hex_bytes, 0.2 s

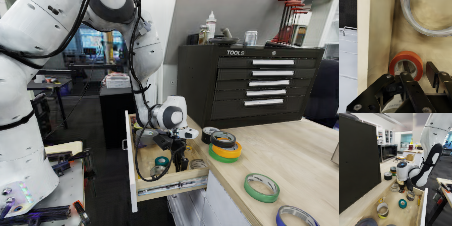R 58 516 595, 8 97 -23, -36 25 90, 27. Camera 388, 1 36 93, 100 -2 0

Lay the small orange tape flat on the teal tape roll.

7FD8038048067F9807FFF
